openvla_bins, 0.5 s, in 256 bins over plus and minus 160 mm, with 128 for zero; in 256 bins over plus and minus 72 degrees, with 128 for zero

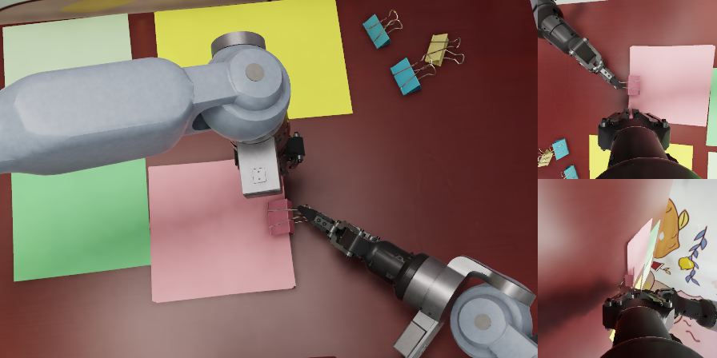R 51 45 917, -75 -46 47, -43 -21 -88, 2. L 14 -9 933, 14 26 95, -98 14 10, 9. Camera 929, 0 -28 -96

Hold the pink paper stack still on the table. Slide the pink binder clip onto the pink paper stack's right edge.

126 127 125 130 147 123 64 128 130 134 128 128 128 69
